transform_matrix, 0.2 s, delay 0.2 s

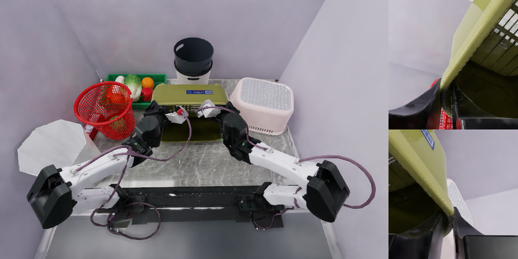R 352 -151 275, 99 11 -7, 11 -46 88, 12. L 342 144 289, 99 -14 -3, -9 -45 -89, 12. Camera -124 7 864, 51 -3 -86, -2 -100 2
right matrix: -0.063 0.110 0.992 0.352 0.880 -0.464 0.107 -0.151 0.472 0.879 -0.067 0.275; gripper: 0.012
left matrix: -0.110 -0.093 0.990 0.342 -0.880 -0.453 -0.140 0.144 0.462 -0.886 -0.033 0.289; gripper: 0.012

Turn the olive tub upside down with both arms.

right matrix: -0.233 -0.193 0.953 0.334 0.864 -0.490 0.112 -0.152 0.446 0.850 0.281 0.308; gripper: 0.000
left matrix: -0.217 0.193 0.957 0.332 -0.869 -0.484 -0.099 0.149 0.444 -0.853 0.273 0.305; gripper: 0.000
